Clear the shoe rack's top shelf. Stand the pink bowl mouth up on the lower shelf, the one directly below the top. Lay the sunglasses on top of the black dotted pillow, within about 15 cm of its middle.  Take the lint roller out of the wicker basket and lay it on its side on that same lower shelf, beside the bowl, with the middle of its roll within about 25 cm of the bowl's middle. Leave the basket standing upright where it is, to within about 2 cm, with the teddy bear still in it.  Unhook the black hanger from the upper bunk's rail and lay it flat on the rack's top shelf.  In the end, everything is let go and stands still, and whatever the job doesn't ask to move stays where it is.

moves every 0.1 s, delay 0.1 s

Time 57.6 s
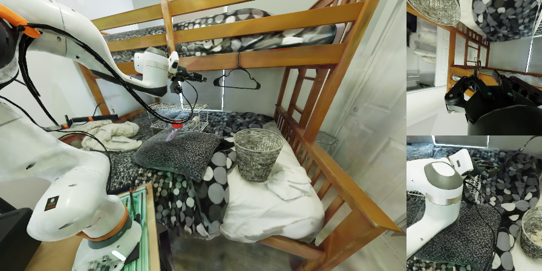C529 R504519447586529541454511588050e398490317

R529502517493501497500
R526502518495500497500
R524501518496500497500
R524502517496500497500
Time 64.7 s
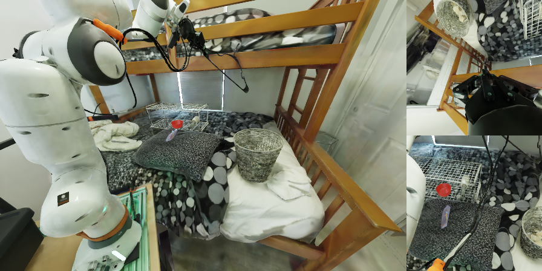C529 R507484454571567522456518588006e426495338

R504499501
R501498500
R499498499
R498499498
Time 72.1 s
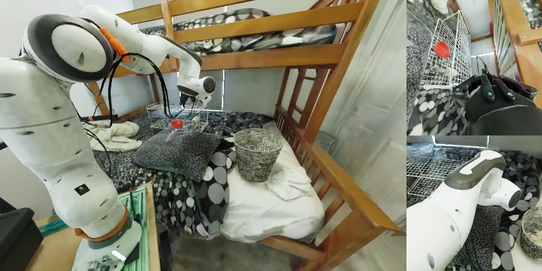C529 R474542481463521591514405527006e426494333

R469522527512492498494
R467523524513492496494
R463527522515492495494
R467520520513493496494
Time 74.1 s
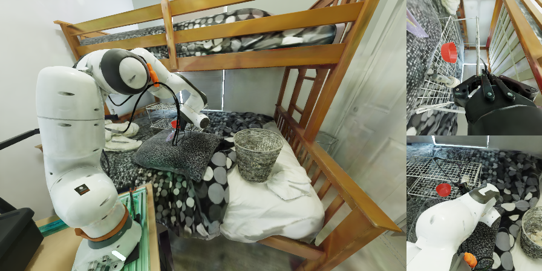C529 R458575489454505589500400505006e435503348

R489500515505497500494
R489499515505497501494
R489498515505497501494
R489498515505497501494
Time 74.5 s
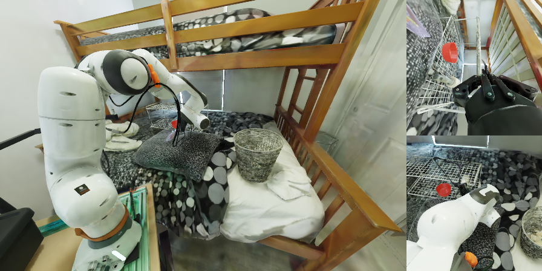C529 R458576489454504589500400505006e436504349

R489498515505497500534
R491497514504498500534
R495496511503499500532
R499496507502499500522
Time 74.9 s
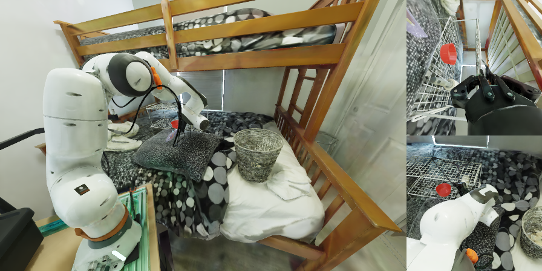C529 R456576492452501588500400501031e437505351

R500496502501500500513
R501498500
R500499498
R500500498
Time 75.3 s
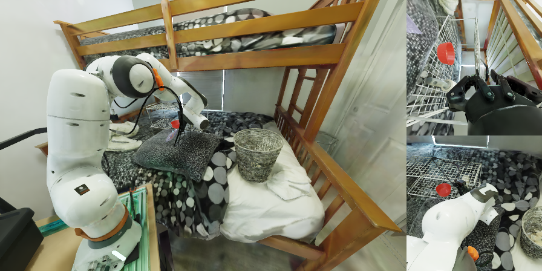C529 R456575493452500588500400500040e437506352

R499500498
R499500498
R499500498
R499500498
R499500498
R499500498
R499500498
R499500498
R499500498
R499500498
R500500498
R500499498
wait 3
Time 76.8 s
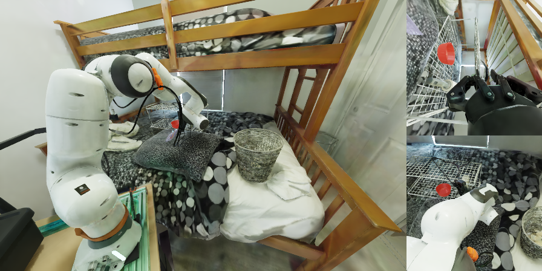C529 R456575492452500588500400500040e437505351

hold
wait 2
R500501489
R500501477
R498495464498501498540
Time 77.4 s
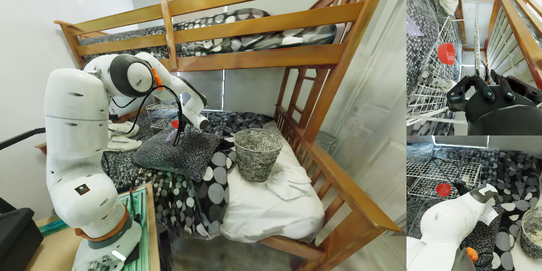C529 R456576490453502588500400502041e435503349

R495486455498501496540
R494484463499501496540
R489474472495502491537
R484467481492503486528
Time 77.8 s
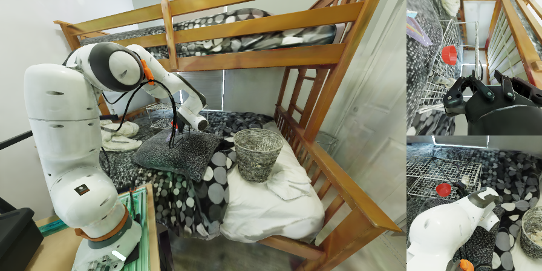C529 R455571481456506590495400504074e430498341

R479459487489504481519
R473453491488504480510
R472451492487505480500
R474452493486505481500
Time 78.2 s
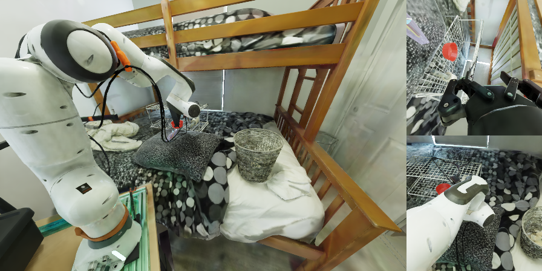C529 R449557480465524591475404516089e420492330

R477455493486505481500
R480457495487506481500
R484463498489505484500
R487469501491505487500
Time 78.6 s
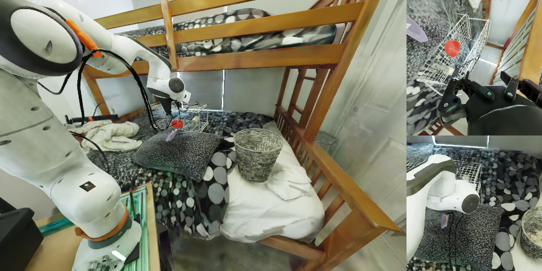C529 R443546477476539589460413528089e412489321

R493481503494503492500
R499492505496501496500
R502499506497500499500
R504503506
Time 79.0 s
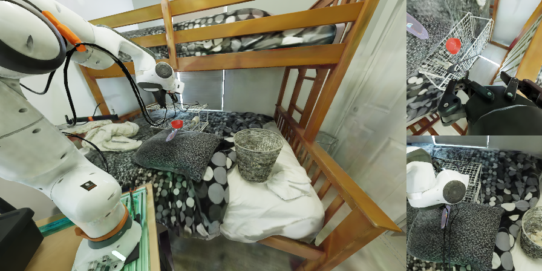C529 R441540477481544588455417532089e409489318

R504503507
R504503507
R503502507
R502500507
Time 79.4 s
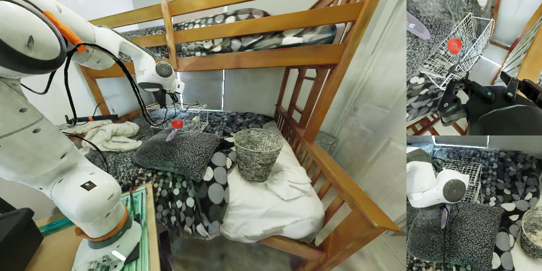C529 R441541477481546587455417534089e409489318

R501498506
R500497505
R499498503
R499498501
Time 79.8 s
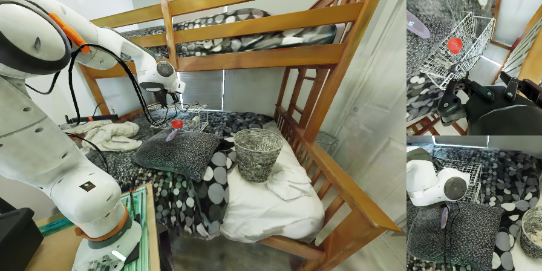C529 R442541478481546587455417534089e410489319

R498499500
hold
hold
hold
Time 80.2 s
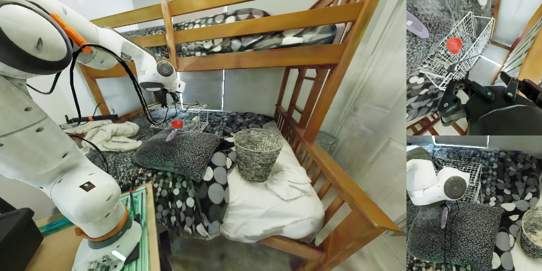C529 R442541479481546587455417534089e410489320

hold
hold
hold
hold
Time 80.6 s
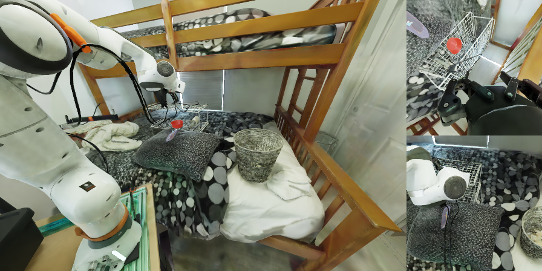C529 R441541479481546587455417534089e410489320

hold
hold
hold
hold
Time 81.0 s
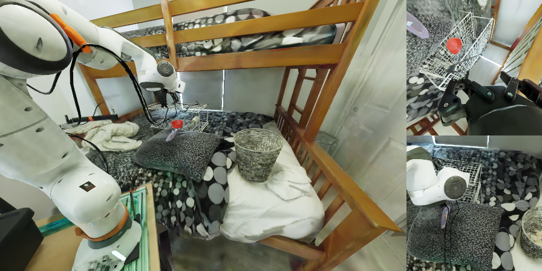C529 R441541479481546587455417534089e410489320

hold
hold
hold
hold
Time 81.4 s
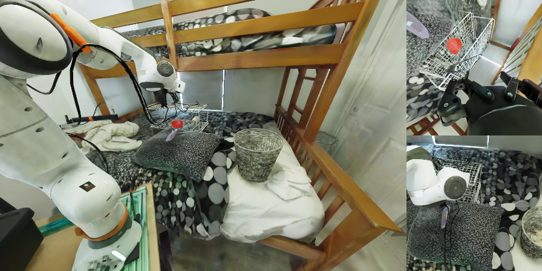C529 R441541479481546587455417534089e410489320

done
